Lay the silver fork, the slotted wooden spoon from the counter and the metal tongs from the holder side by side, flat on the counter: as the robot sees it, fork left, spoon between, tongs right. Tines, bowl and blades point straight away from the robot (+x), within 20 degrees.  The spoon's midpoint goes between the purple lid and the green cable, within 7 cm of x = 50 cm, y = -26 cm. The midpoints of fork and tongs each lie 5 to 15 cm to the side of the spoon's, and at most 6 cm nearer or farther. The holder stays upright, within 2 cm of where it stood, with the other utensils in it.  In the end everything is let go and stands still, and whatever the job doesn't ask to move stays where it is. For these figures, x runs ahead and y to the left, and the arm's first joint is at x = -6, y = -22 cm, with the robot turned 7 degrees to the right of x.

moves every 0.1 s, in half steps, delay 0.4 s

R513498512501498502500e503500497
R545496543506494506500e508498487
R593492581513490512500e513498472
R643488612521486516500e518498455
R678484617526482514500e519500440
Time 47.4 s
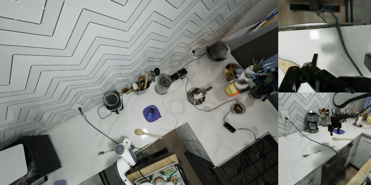C576 R476836200508598483408500460087e545748118

R677482596527482511500e516500433
R636484559524484506500e509502437
R581490524518490502500e505502449
R533494503513492500500
R508498493508494499500
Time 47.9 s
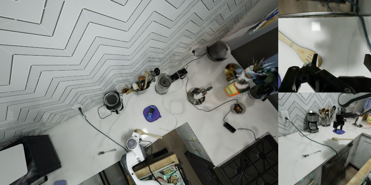C576 R501834220500600494412497453087e546748115

R504498494506496500500
R505500496506496500500
R506498498506498500500
R506498498
R506498498
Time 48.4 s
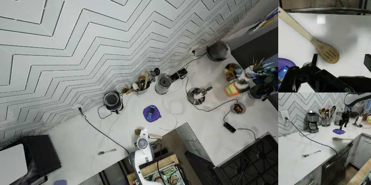C576 R507833222500600498413499450087e547748111

R506498498
hold
hold
hold
hold
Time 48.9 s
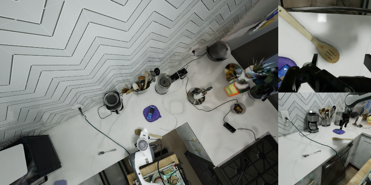C576 R508833222500600500414500449087e547748109

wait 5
R503510508498494501460
R506520511498488501460
R515538518498476501460
R523554523498468501469
R533568526498458501478
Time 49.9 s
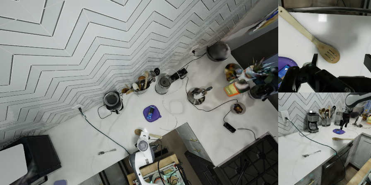C576 R508833222500600501414500449084e547748109

R539578531500454500487
R539580533499450498500
R539582531499448498500
R537582531499448498500
R535580532500448500500
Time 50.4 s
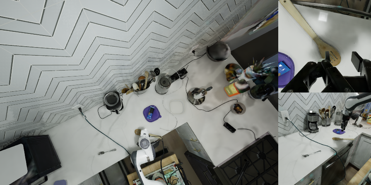C576 R513843226499600500428500430043e547748114

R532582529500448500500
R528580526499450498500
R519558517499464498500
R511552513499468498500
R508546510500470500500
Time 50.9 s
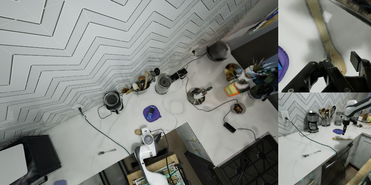C576 R520856231499600500452500412043e547748121

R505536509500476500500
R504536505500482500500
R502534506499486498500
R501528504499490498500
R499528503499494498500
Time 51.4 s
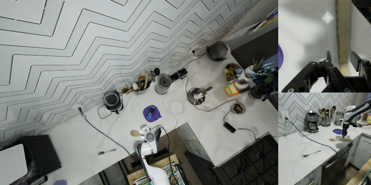C576 R523867233499600500473500404043e547749128

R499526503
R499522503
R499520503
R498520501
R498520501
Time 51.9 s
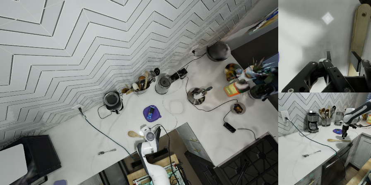C576 R523871234499600499478499403043e547749131

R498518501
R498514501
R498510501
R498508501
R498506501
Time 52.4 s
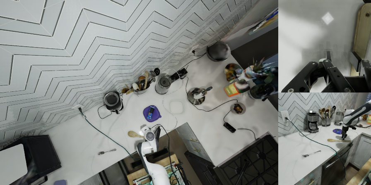C576 R523874234499600499478499403043e546750132

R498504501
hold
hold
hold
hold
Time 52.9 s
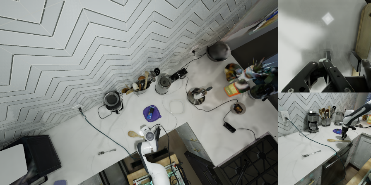C576 R523875234500600499479499402043e546750133

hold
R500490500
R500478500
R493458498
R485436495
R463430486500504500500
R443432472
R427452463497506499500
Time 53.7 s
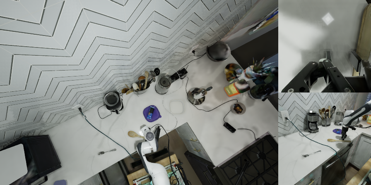C576 R523874234500600500479500402043e546750132

R421472458496506499500
R443484465496506499500
R458500471494506500500
R469510473494506500500
R479512478494506500500
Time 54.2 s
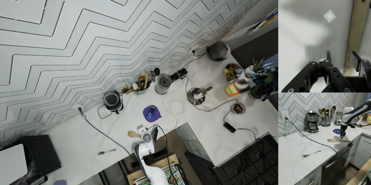C576 R513867232499600503478502403043e546749128

R480520480496504499500
R484524485496504499500
R486522490
R489522493
R490522497
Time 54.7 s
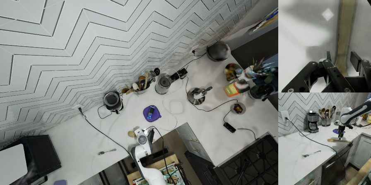C576 R507868229500600501477501403043e545749128

R492518496
R492518496
R495516498
R495514498
R495514498
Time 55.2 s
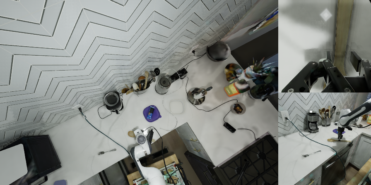C576 R506872228500600500476500403043e544749130

R495510498
R495506498
R495502498
R495500498
R497500497
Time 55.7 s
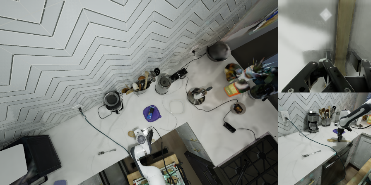C576 R506875228500600500476500403043e544750131

hold
hold
R504500501
R504498501
R504498501
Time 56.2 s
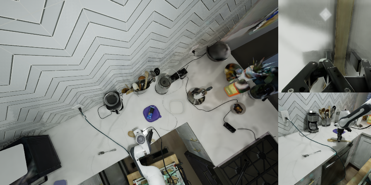C576 R504875227500600500475500403043e544750132

hold
hold
hold
hold
R500498500500500500460
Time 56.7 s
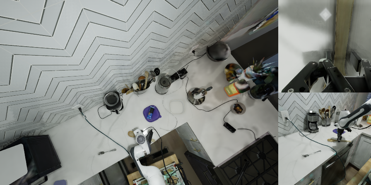C576 R505875227500600500475500403043e544750132

R500498500500500500460
R500498500500500500460
R500498500500500500469
R500498500500500500475
R500498500500500500476
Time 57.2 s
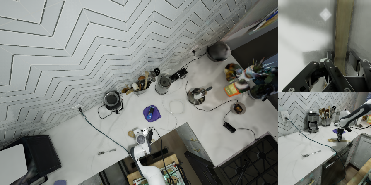C576 R505875227500600500475500403027e544750131

R500498500500500500476
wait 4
R500488500
R500476500
R494462506500512500490
R491450510498526501490
R480448520497540499490
R470450530496548499490
R459466540496552499490
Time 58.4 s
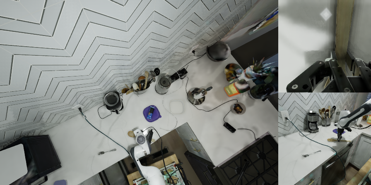C576 R505873228500600502472501404024e544749131

R456480548494554500490
R451496554493554498490
R451506558491554499490
R451514558491550499490
R454518555491548499490
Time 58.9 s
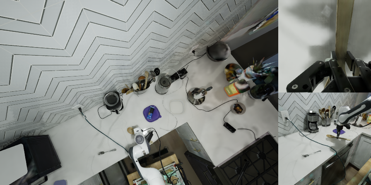C576 R500864233499600504448503415024e544750131

R460524548491542499490
R464528541491538499490
R468532530491532499490
R472534523491526499490
R478534516493522498490
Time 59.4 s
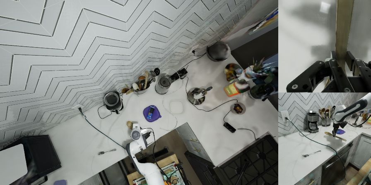C576 R492865243499600504422501437024e541752139

R481532513493520498490
R483530511495514498490
R485530512495508498490
R487524511
R487524511
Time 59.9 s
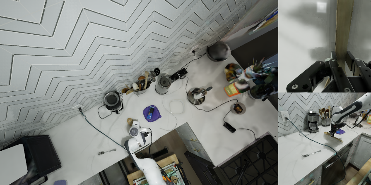C576 R490869245499600502414500450024e539754145

R487524511
R487524511
R487524511
R487522511500502500519
R487518511500502500519
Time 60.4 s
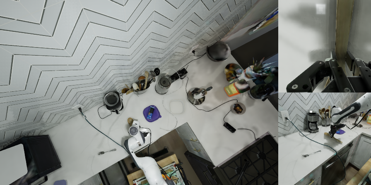C576 R490871245499600501412500452024e539755147

R488516509500500500519
R490514508497500499512
R490516508
R490516508
R492514507
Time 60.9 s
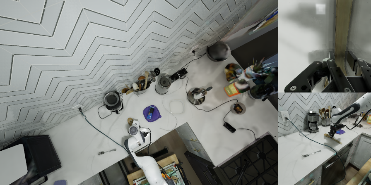C576 R489872246499600501412500452040e538756148

R494510506
R498504505
hold
R502496499
R503496497
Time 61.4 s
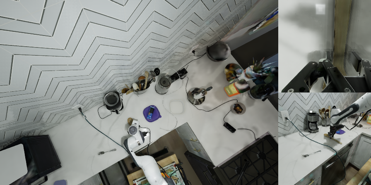C576 R488874246500600500412500452043e538757150

R502496495
R504498492
R504498492
R502498493
R502496495
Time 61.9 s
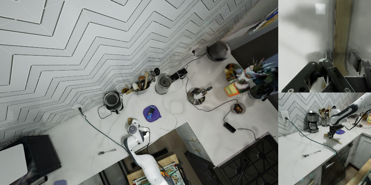C576 R488875248500600500412500452043e537757151

R501496496
R501496497
R501496497
R501496497
R501496497
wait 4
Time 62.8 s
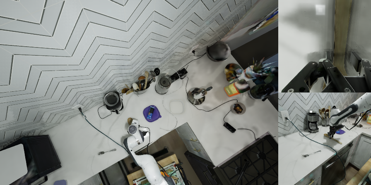C576 R488874247500600500412500452043e537757150

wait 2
R501490497
R501480497
R499456496500494500500
R496436495501486502500
R483420489501476502500
R473412484501466502500
R458420471501462502500
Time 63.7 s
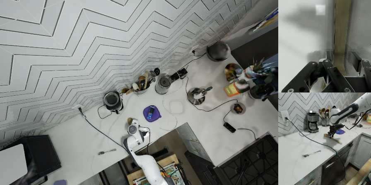C576 R488871246500600500412500452043e538756148

R446432462499458503500
R434454452499458503500
R428470447497458503500
R423484445497458503500
R424492442498456505500
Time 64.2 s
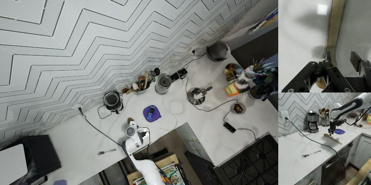C576 R483857241502600501423502437043e538753142

R424496442498456505500
R427496439498458505500
R429496438497458503500
R428496437497458503500
R428494437497458503500
